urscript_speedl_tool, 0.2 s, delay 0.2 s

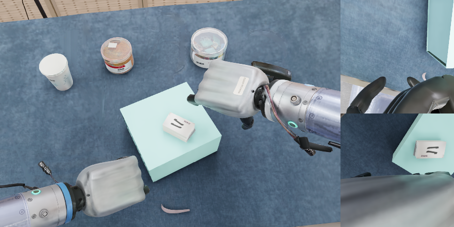R 87 447 254, 0 100 1, -86 0 51, 89, tips -16 73 139, -23 147 146, -31 82 98, -43 82 79, -60 84 69. L -108 542 126, -1 100 2, 92 0 40, 30, tips 0 87 124, 15 113 152, 20 80 97, 33 81 78, 48 86 68. Camera 633, -2 87 49, 100 2 0

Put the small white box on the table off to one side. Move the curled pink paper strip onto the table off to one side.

speedl(in_tool([0.055, 0.109, 0.039, 0.00, 0.00, 0.00]), a=5) # right
rq_move(37) # right
set_thumb([0.000, 0.000, 0.000]) # right
set_index([0.000, 0.000, 0.000]) # right
set_middle([0.000, 0.000, 0.000]) # right
set_ring([0.000, 0.000, 0.000]) # right
set_little([0.000, 0.000, 0.000]) # right
speedl(in_tool([-0.083, 0.115, 0.082, 0.02, -0.01, 0.01]), a=5) # left
rq_move(187) # left
set_thumb([0.000, 0.000, 0.000]) # left
set_index([0.000, 0.000, 0.000]) # left
set_middle([0.000, 0.000, 0.000]) # left
set_ring([0.000, 0.000, 0.000]) # left
set_little([0.000, 0.000, 0.000]) # left
